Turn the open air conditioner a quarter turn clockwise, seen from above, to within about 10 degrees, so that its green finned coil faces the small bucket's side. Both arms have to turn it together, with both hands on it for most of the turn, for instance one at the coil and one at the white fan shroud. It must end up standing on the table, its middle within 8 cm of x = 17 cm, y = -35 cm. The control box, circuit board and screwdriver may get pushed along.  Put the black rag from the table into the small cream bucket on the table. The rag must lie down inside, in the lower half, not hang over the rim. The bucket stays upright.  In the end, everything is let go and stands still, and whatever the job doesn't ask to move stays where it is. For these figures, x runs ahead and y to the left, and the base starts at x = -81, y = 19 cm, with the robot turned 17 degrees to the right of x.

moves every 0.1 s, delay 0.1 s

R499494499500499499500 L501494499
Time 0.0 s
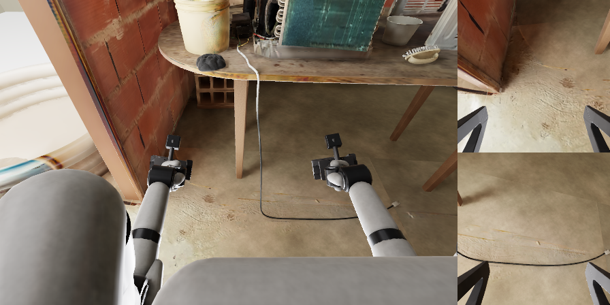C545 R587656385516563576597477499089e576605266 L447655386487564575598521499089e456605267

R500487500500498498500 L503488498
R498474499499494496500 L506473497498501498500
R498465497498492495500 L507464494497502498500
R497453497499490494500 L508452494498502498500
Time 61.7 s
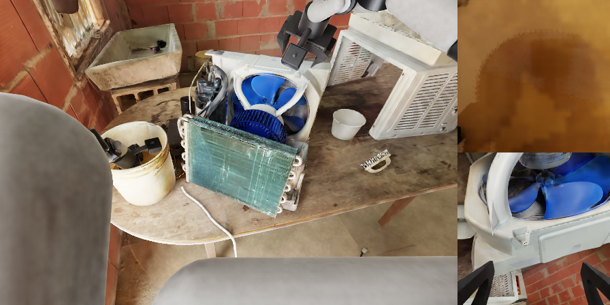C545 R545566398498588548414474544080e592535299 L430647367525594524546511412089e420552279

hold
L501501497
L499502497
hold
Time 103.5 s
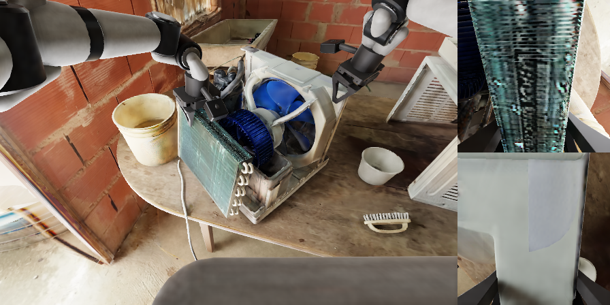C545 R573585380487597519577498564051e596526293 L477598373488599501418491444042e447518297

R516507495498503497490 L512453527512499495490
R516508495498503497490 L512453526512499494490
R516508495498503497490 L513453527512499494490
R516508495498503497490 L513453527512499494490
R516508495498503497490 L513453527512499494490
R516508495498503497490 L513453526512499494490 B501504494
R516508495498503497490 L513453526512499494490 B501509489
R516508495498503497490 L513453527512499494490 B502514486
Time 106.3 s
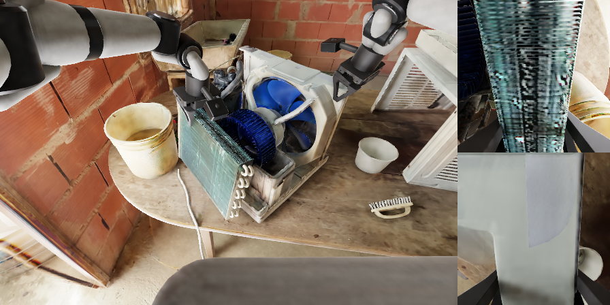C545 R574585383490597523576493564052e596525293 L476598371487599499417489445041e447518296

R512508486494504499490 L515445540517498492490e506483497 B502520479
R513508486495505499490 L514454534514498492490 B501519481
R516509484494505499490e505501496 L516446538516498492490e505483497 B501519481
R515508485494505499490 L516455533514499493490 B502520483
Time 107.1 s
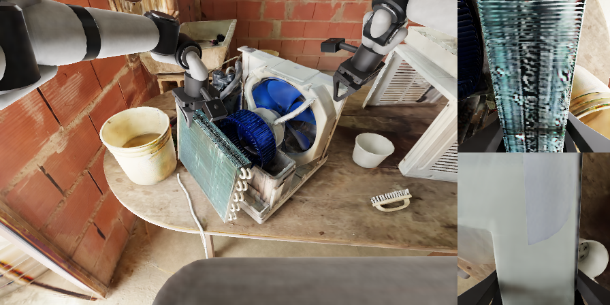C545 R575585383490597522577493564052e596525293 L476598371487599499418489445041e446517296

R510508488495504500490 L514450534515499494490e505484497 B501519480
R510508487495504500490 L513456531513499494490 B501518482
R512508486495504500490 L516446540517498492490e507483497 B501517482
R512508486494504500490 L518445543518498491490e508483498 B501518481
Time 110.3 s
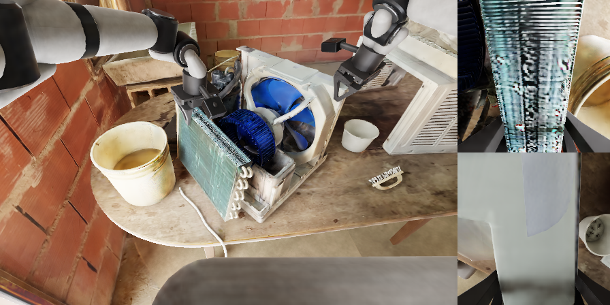C545 R575585383490597523577493564052e596525293 L475597372486599500418489444041e447517296

R511508486494504500490 L520452535515499492490e507486499 B502522481
R510508486494504500490 L518457532514499493490 B501520482
R509508487495504500490 L519451534515499493490e506485498 B502520481
R509508486495504500490 L517458530513499493490 B501519482
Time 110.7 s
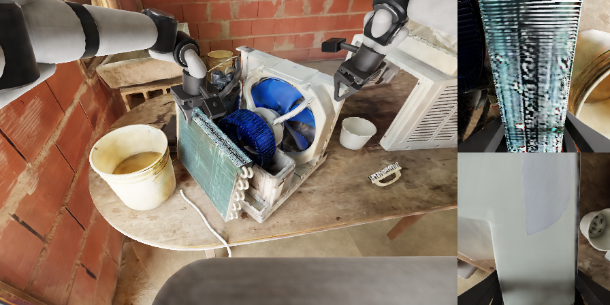C545 R575585383490597522577493564052e596525293 L475597372486599500418489444041e447517296

R510509486495504500490 L520450535515499492490e507485498 B502519482
R511509485494504500490e503500497 L517458531513499493490 B502520482
R511508484494504500490 L522449540516499491490e508486500 B502520481
R509508485494504500490 L518458532513499492490 B502523478
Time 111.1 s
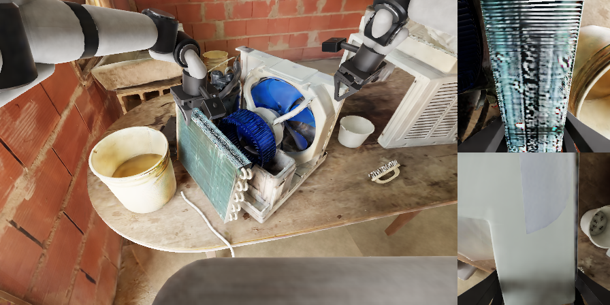C545 R576585383491597523577492563052e596525293 L475597372486599500418489444041e446517296

R508508487494503500490 L516458527512500493490 B502520480
R508509487494503500490 L516459526512500494490 B502520482
R508509486494503500490 L519451533514500492490e505485497 B502518482
R507508486494503500490 L516458529513500493490 B502518482
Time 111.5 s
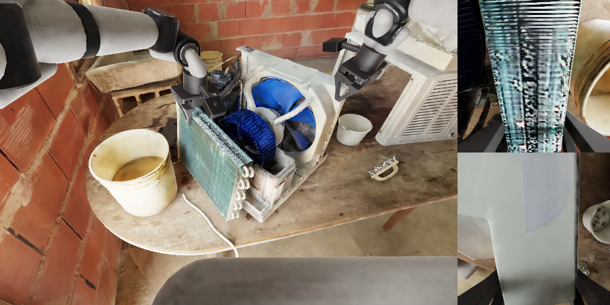C545 R576585383491597523577493563052e596524293 L475596373487599500418489443041e447517296

R507508486495503500490 L516459527512500493490 B502519482
R507508487495503500490 L516459525512500494490 B502519480
R507508487495503500490 L516459525511499494490 B502522477
R507508487495503500490 L516459525511499494490 B502520480
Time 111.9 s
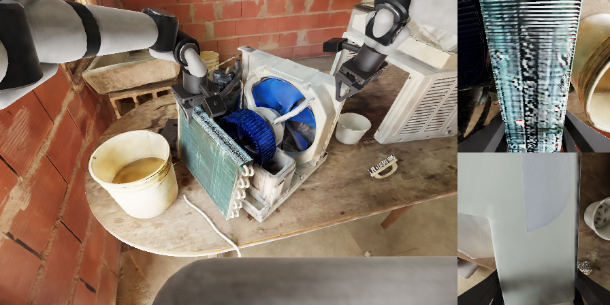C545 R576585383491597523577493563051e596524293 L475596373487599501418490443042e447517296

R508508487494504500490 L518451531514499493490e506485497 B502520481
R508509486494504500490 L518459527512500493490 B502519482
R507508487494503500490 L517459526512500493490 B502518482
R507508487495503500490 L517459525511500494490 B502519482
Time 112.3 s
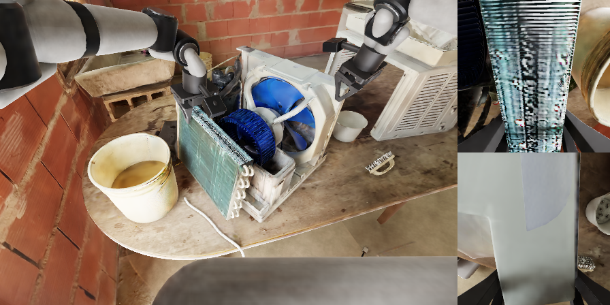C545 R576585383491597523577493563051e596524293 L475596373487599501418490443042e447517296

R507508487495503500490 L517459525511500494490 B502519482
R511510483494504500490e505501496 L519452531514500493490e506485498 B502520479
R508509485494504500490 L518459526512500493490 B502518481
R507508486494503500490 L519451532514499492490e505485498 B502522477
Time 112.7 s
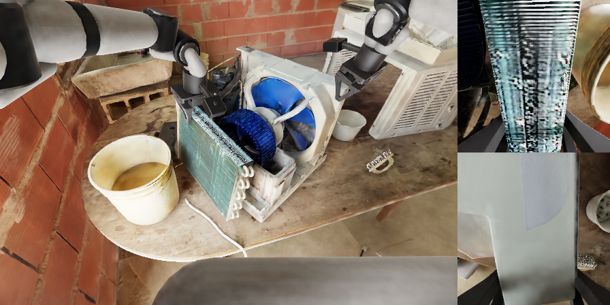C545 R576585383491597523577493563051e596524293 L475596373487599501418489444041e447517296

R506508486494503500490 L517459528512499493490 B501519480
R506509487494503500490 L518455530513500493490e506486498 B502519481
R507509486494503500490 L521450536515499491490e507486499 B501518482
R509510483494504500460e505501496 L520459531513499492490 B502518481
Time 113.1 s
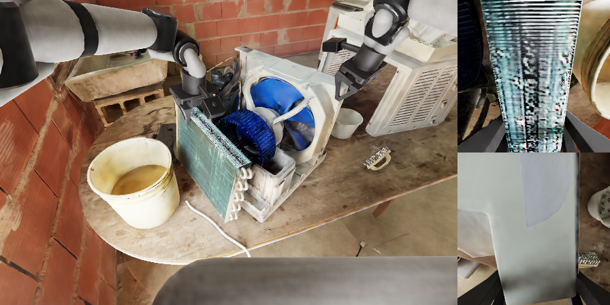C545 R576585383491597522577493563049e596524293 L475596372486599500418489443041e447517296

R507508485495503500460 L518460526512500493490 B503521477
R506508486495503500460 L519452532514499492490e505486498 B502521476
R504508487495503500490 L516459527512499493490 B502520475
R503508488495503500490 L515460526511499494490 B502519477
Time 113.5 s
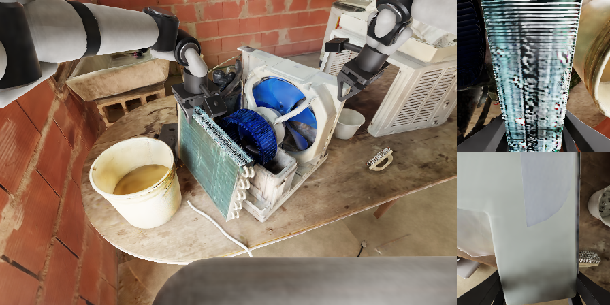C545 R577585382491597523577493563050e596524293 L476596373487599501418490444041e447517296

R504508488494503500490 L517452532514499493490e505486498 B502520477
R505508487494503500490 L520451536515499491490e506486498 B502519479
R506508487495503500490 L519459531513499492490 B502519481
R509510483494504500490e505501496 L520460526512500493490 B502519480
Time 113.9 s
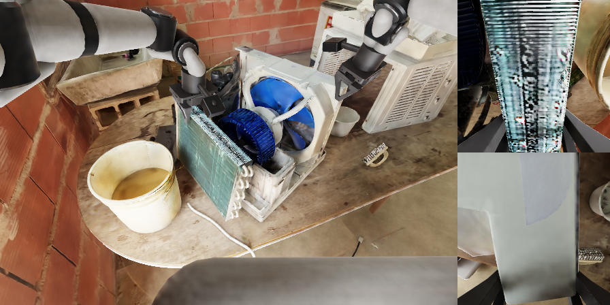C545 R576585383490597523577493563049e595524294 L474596373486599501419489443041e447517296

R508508485494503500490 L522453531514500492490e506486498 B503521478
R506508486494503500490 L519460526512500493490 B502520477
R504508487495503500490 L517460526511500493490 B502519478
R504508487495503500490 L516460525511500493490 B502520478
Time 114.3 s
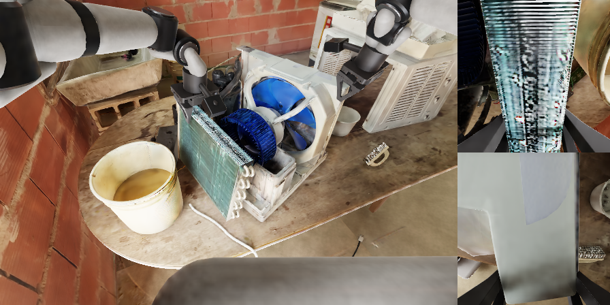C545 R576585383491597523577493563049e596524294 L475596373486599501418489443041e447517295

R506508487495503500490 L520453532514499492490e506487498 B501519480
R507508487494503500490 L522452536515499491490e507487499 B501519480
R507508487494503500490 L521460530513500492490 B501518481
R507508487495503500490 L524452536515500491490e507488500 B501523477
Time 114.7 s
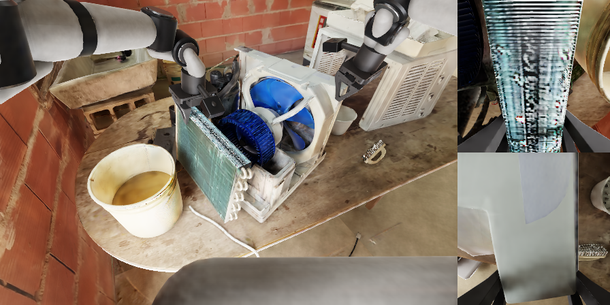C545 R576585383491597522577493563049e595524293 L474596372485599500419488443041e446516296

R507508487495503500490 L522460530512500492490 B501522480
R509508488495503500490 L522461526511501493490 B501519485
R510508488495503500490 L525456527512501492490e506487499 B501518486
R511510484494504500490e505502497 L522461525511501493490 B501517484
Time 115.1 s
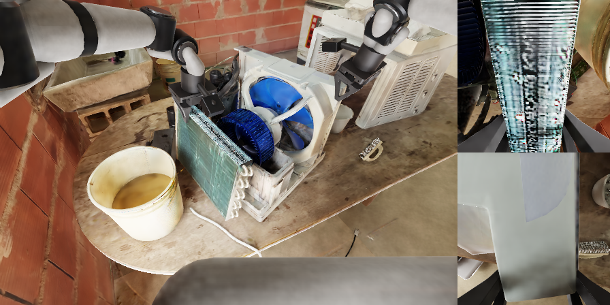C545 R576585383490597522577493563049e596524293 L474596373486599501419489442041e447517296

R506508486495503500490 L519461524511501493490 B502518479
R502508488495502500490 L515461524511500493490 B502519475
R501508488495502500490 L516455529513499493490e504486497 B502520475
R502508488495502500490 L519452532514500492490e505486498 B501520476
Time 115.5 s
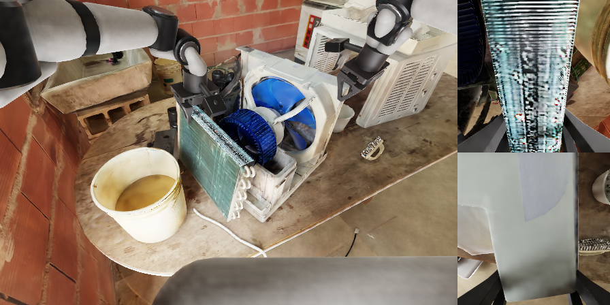C545 R577585383491597523578493563049e596524293 L475596373486599501419489443041e447517296

R505509485494503500490e503501498 L519461528512500492490 B501519479
R507508485494503500490 L523455529513501492490e506487498 B502519481
R508508486494504500490 L525452533515501491490e507486499 B501519482
R509508486494504500490 L529452537516501489490e507487500 B501519483
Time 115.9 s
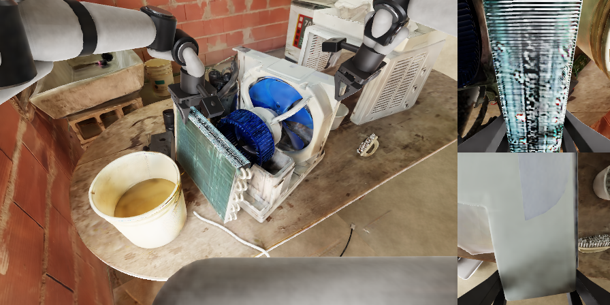C545 R575585383490597523577493564049e596525293 L473596372484599500419487443041e446516296

R508508486494504500490 L525461531513501491490 B500520483
R508508487495503500490 L529452539516501489490e508489501 B501520481
R507508487495503500490 L528454539516501489490e509489501 B501521478
R506508487495503500490 L523461532513500491490 B501518482
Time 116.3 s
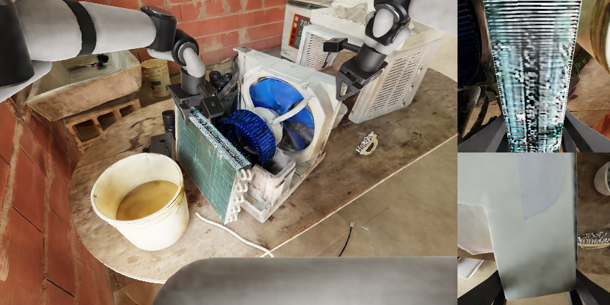C545 R576585383491597522577493563049e596525293 L474596372486599501419489443041e446516296

R505508488495503500490 L520462525511501493460 B501517482
R506508488495503500490 L521462523511501494460 B501516483
R506508488495503500490 L521462523510501494460 B501517482
R506508488495503500490 L521462522510501493490 B501519482
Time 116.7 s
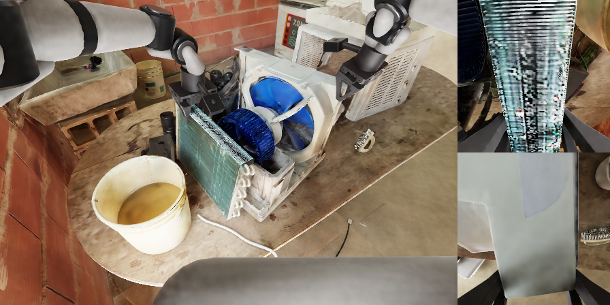C545 R576585382491597522578493563049e596525293 L474595374487599502419491442042e447517296

R506508488495503500490 L523458525511501493490e505488499 B501519481
R507508488495503500490 L524458526512501493490e506488499 B501519482
R507508488495503500490 L522463525511501493490 B501519482
R509509485494503500490e504500497 L522463523511501493490 B502519482
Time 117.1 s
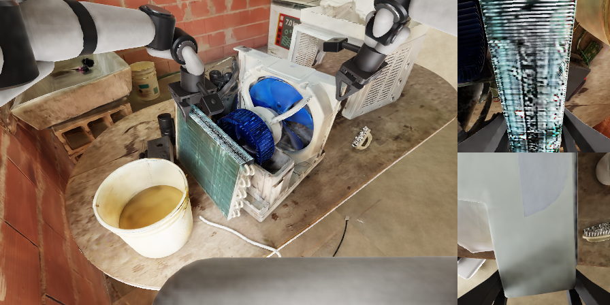C545 R576585383490597523577493563049e596525294 L474595374486599502419490442042e447517296

R508508485494503499490 L525455529513501492490e507487499 B502520480
R506508486494503500490 L521463525511501493490 B501518480
R503508487495502500490 L519463525511501493490 B502521476
R503508487495502500490 L521455531513500492490e507487499 B501522475
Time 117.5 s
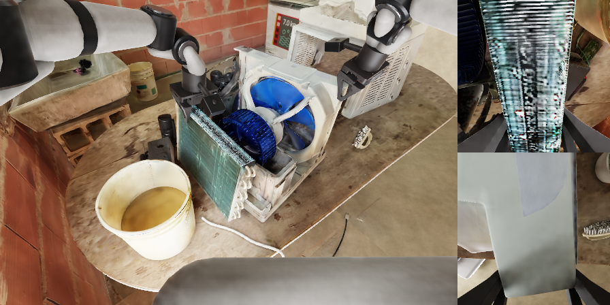C545 R577585383491597522578493562049e596525293 L475595373486599501419489443042e447517296

R502508487495502500490 L519463527512500493490 B501521476
R504508487495502500490 L523455532514500492490e507487499 B501520477
R505508487495503500490 L522463528512500492490 B501520480
R507510485494503500490e503500497 L522463524511501493490 B501519481
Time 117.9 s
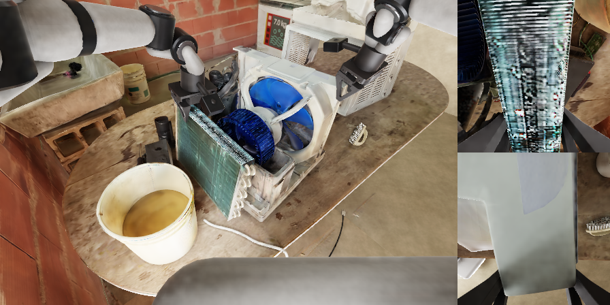C545 R576585383491597522577493563048e596525293 L474595374486599502419490442042e446517296

R508509484494504500490e504500497 L523463523511502493490 B502519482
R507509485494503500490 L526459525512502493490e507487499 B502519482
R511513478492505500490e507501494 L523463524511502493490 B503520480
R506509482494504500490 L522463523510502493490 B503518480
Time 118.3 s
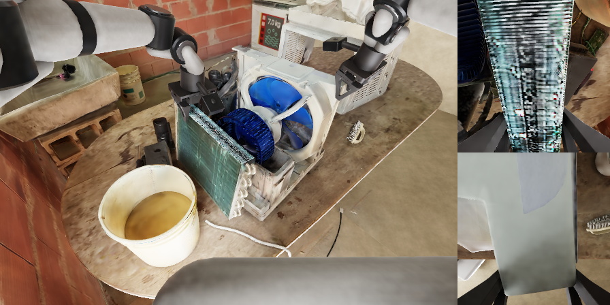C545 R576585384491597523577493563048e595525293 L474595374487599502419490442042e446517296

R504508485495503500490 L522457527512501493490e507487499 B502522475
R503508487495502500490 L520463524511501493490 B502519477
R503508488495502500490 L522458526512501493490e506487498 B501515482
R505508487495502500490 L525456529513501492490e507486499 B500508489
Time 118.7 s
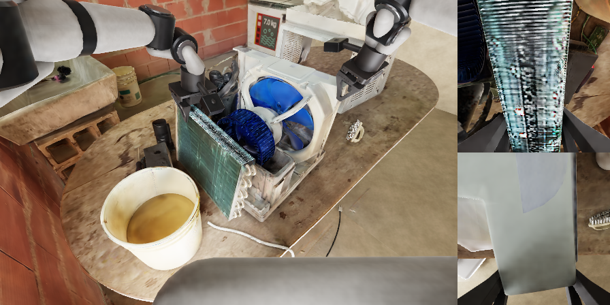C545 R576585383491597523577492563048e596525293 L473595373485599500419488443042e446517295

R507508487494503500490 L529454535515501490460e508486500 B499503493
R506508487494503500490 L525463529513501491460 B498502495
R504508488495502500490 L522463525512501493460
R504508488495502500490 L523463523511501493490
